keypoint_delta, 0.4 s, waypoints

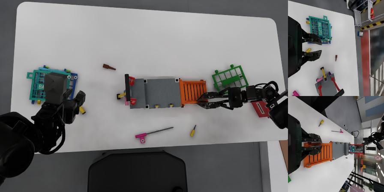R 377 805 114, -84 54 -6, -7 0 100, 7. L -111 748 129, 14 83 54, 98 -6 -16, 26. Camera 843, 17 97 16, 98 -18 0

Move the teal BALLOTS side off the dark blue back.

R500501501500500485498499515 L469512535471510495479506485
